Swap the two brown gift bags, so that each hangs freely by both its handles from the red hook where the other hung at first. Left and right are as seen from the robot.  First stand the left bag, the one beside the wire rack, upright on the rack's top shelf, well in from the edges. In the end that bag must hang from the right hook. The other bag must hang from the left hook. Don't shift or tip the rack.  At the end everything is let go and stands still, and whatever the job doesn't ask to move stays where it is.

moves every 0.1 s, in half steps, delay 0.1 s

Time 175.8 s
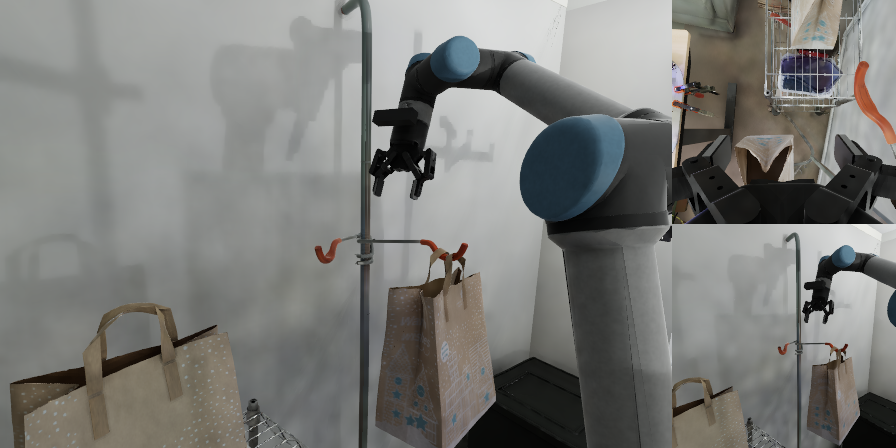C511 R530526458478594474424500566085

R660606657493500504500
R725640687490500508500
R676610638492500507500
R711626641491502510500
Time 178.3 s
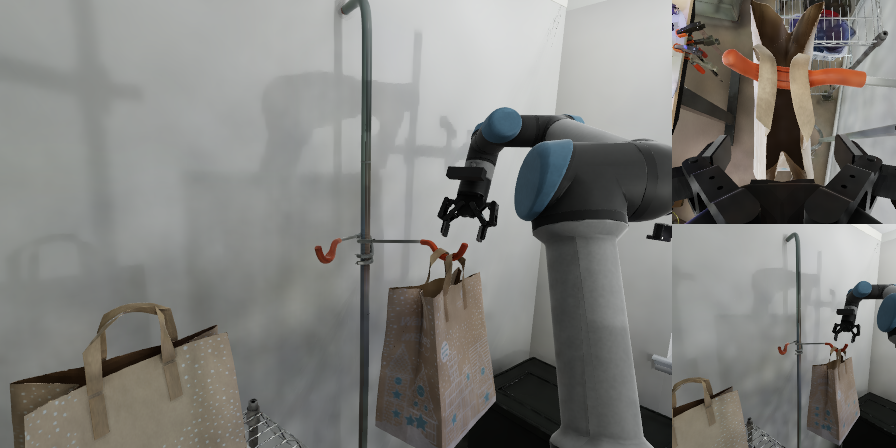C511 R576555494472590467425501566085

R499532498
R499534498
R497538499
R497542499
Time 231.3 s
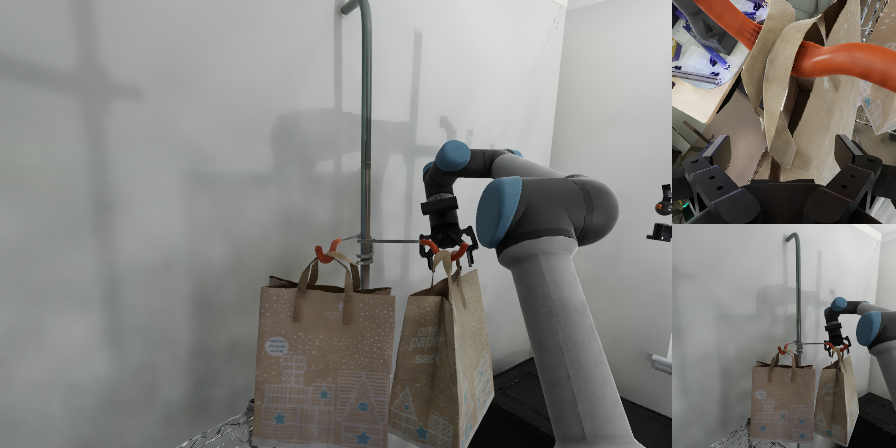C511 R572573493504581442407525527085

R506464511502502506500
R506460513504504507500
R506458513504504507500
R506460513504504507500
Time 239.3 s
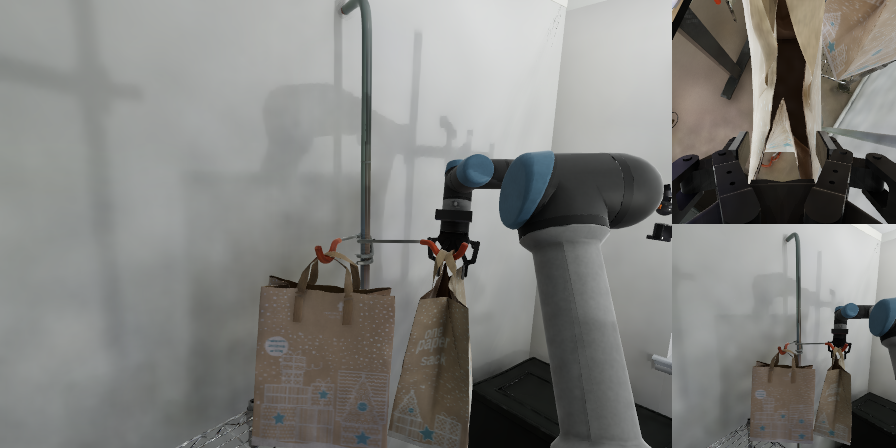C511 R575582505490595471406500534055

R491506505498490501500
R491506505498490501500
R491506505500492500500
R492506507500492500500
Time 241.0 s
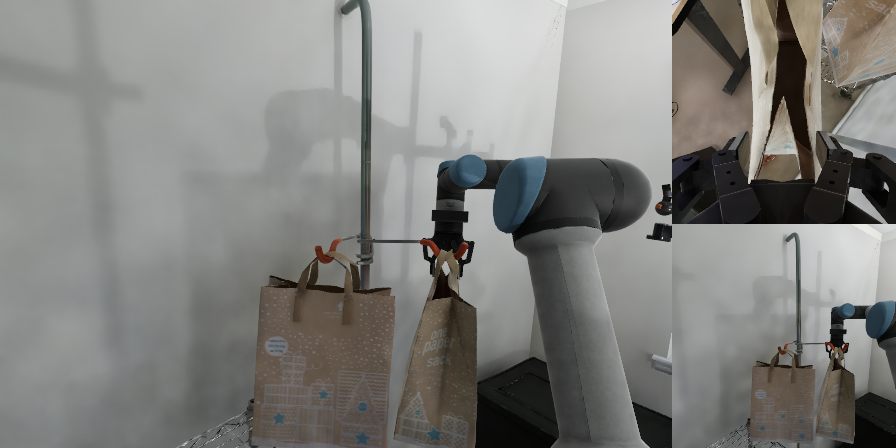C511 R572583506493595469403500525055

hold
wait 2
R502498499500502500508
R504498499500504500508
R506498498500506500511
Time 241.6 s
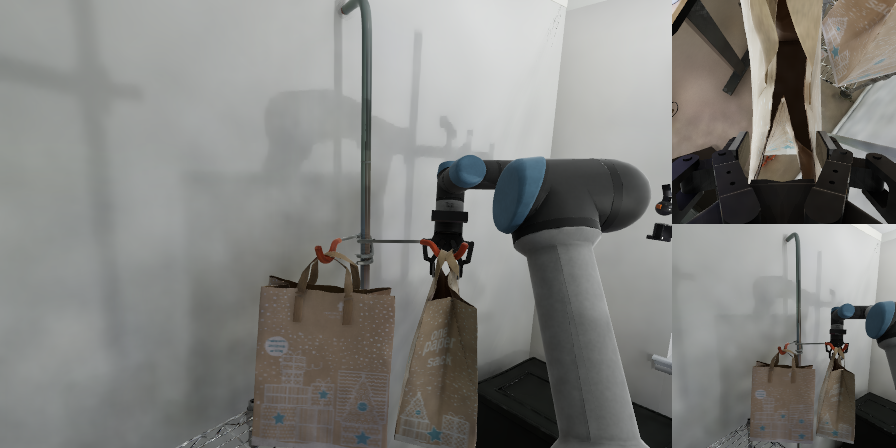C511 R572583507493595469403500525055

R508498497500506500511
R508498497500508500509
R509496497502508499506
R509496497502510499507
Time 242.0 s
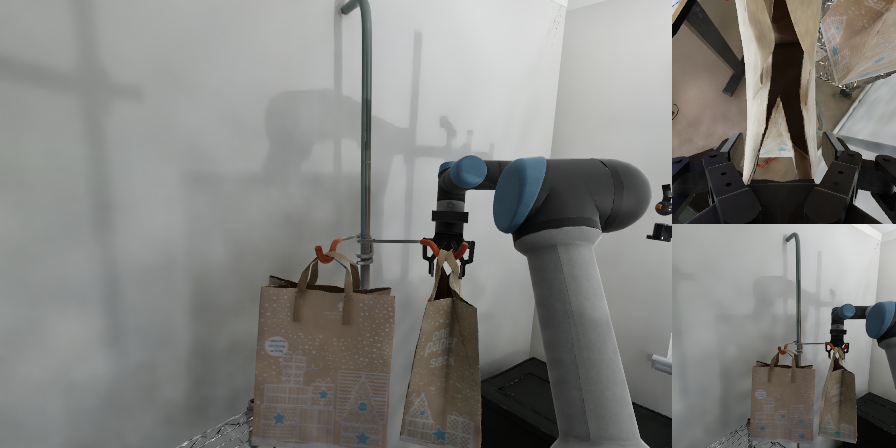C511 R573583507492595469404501527065

R509494495502510499506
R509494495503510501508
R509494495501510502507
R509494495501508502508
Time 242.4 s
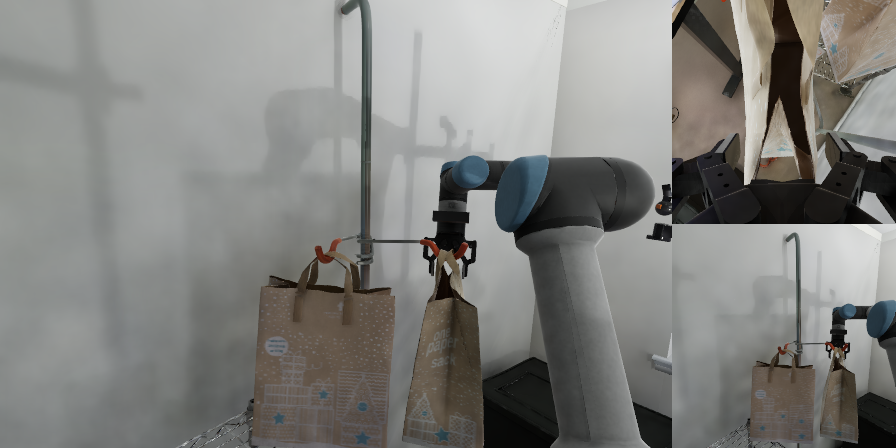C511 R573583506491595470405501530071

R509494497500508500507
R509494497500508500508
R509494495502510499507
R509494495502510499508
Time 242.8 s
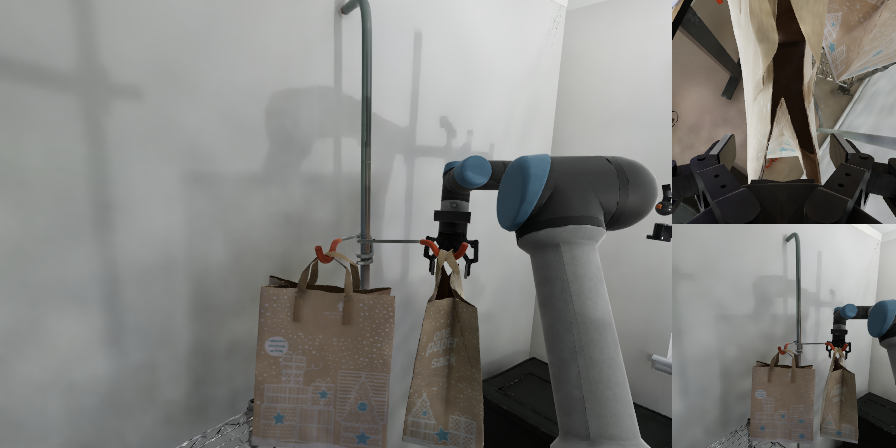C511 R574583506490595470406501533078

R509494495502510499507
R509482497500508500505
R508470497501506502500
R508458497
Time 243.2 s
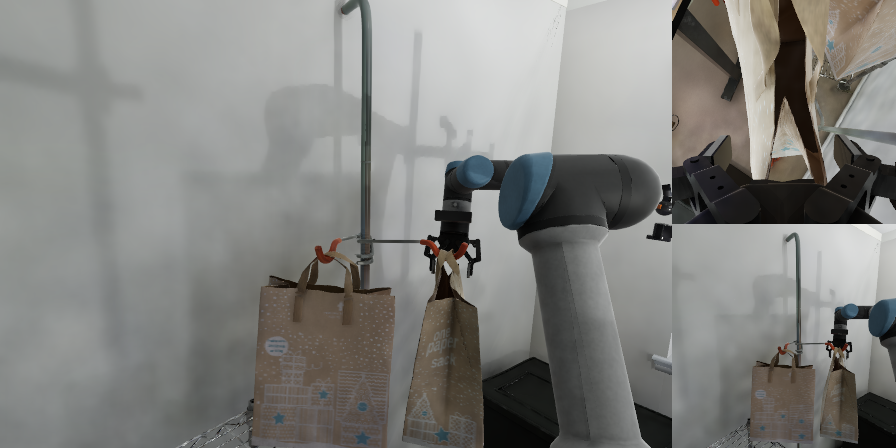C511 R575582506489595470407501536084

R506450500501504502500
R506446500
R507444502502504499500
R507444502
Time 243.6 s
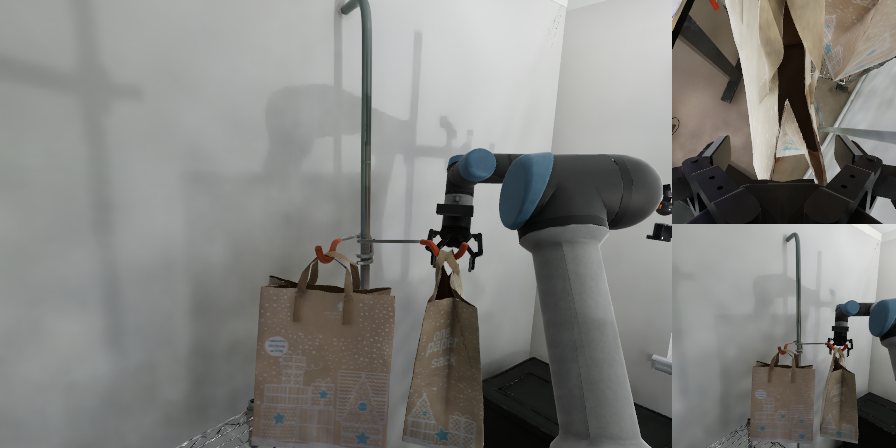C511 R576578506488595470407500538085

R505456502
R507456502502504499500
R507458502
R507456502502506499500
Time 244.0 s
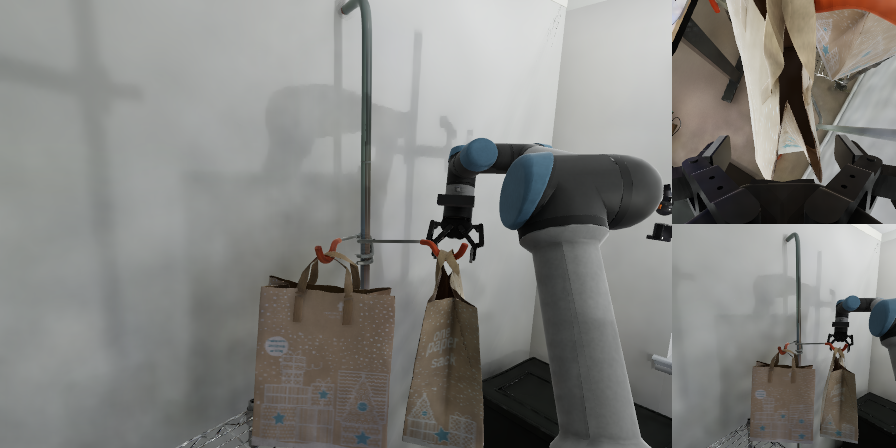C511 R576572506488595471408500539085

R507454502
R507452502
R507462502
R507460502502504499500
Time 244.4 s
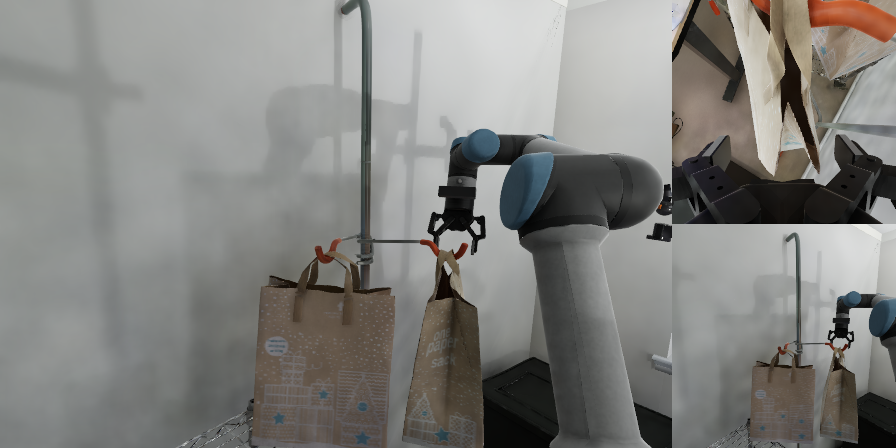C511 R576566506488595472408500540085

R507460502
R507458502502506499500
R507454502502506499500
R507458502502506499500
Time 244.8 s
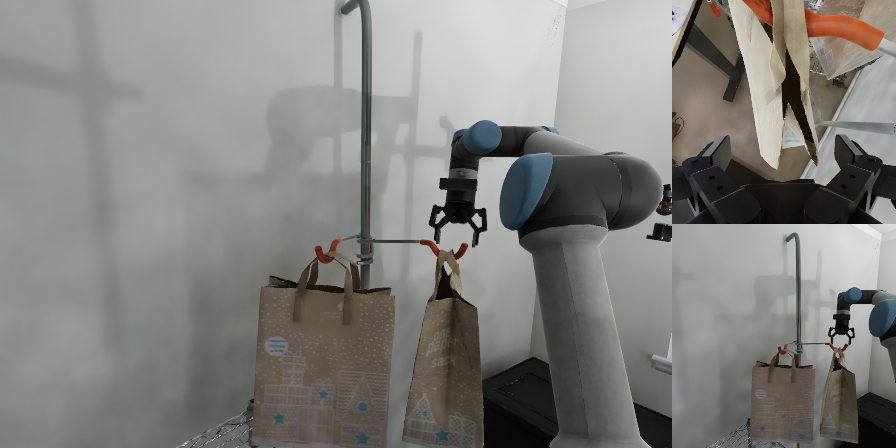C511 R577561506488596473409500541085

R507456502502506499500
R507456502504506499500
R507460502502506499500
R506472500
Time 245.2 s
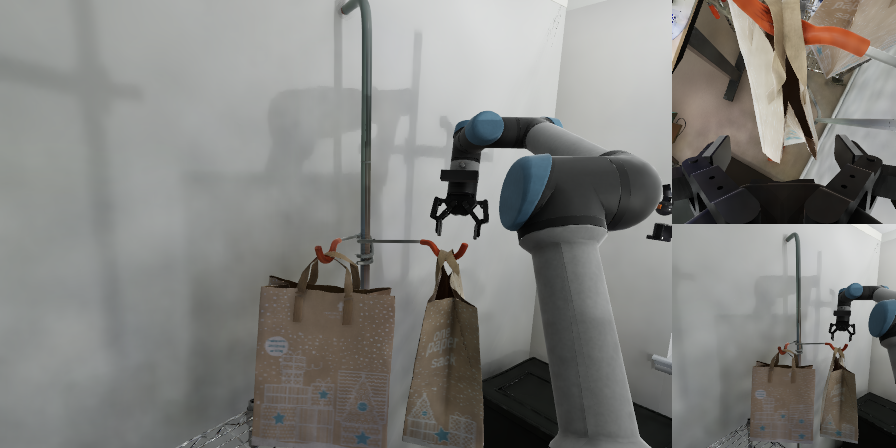C511 R578556506488596474410500543085

R504482501
R504490501
R503496501
hold
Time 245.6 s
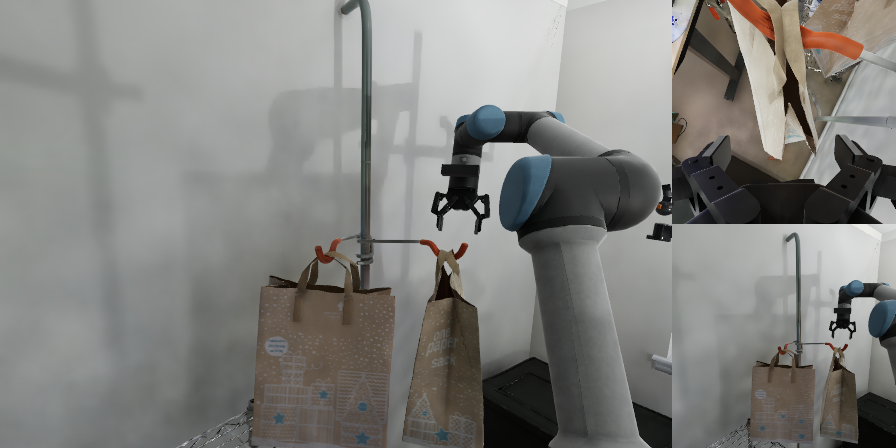C511 R578553506488596475410500544085

hold
hold
hold
hold
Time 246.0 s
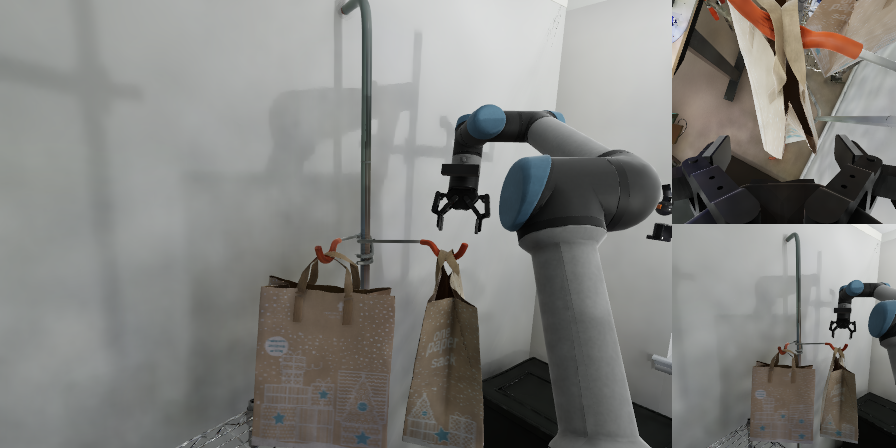C511 R578553506488596475411500545085

hold
hold
hold
hold
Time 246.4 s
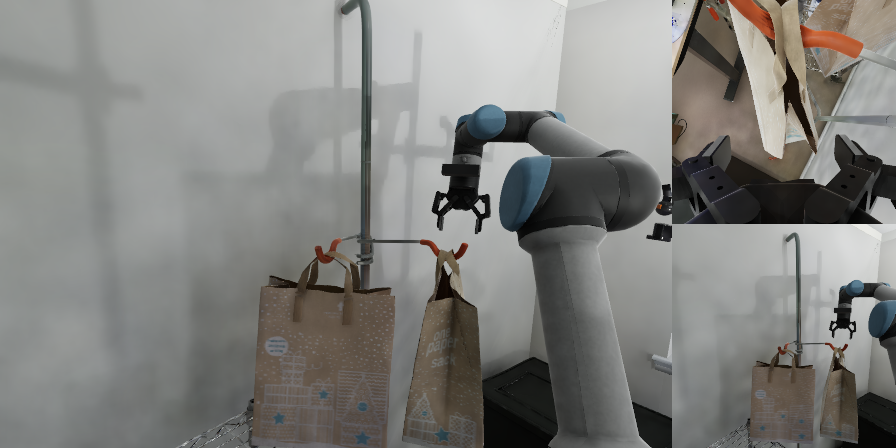C511 R578553506487596475411500545085

hold
hold
hold
hold
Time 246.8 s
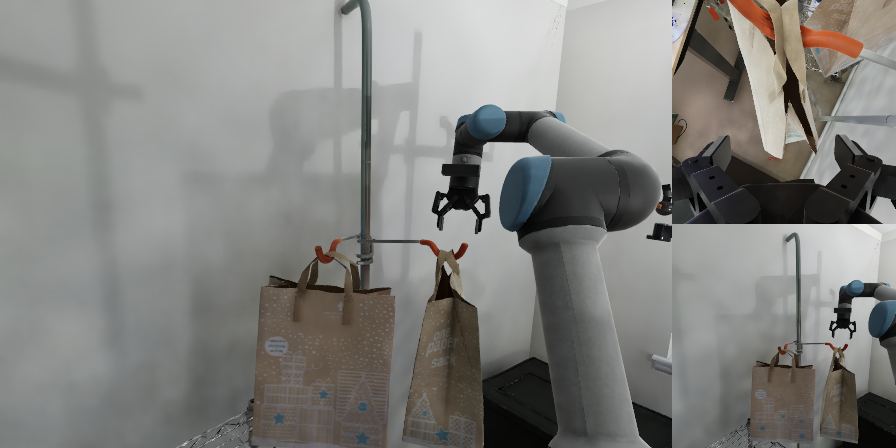C511 R578553506487596475411500545085

done
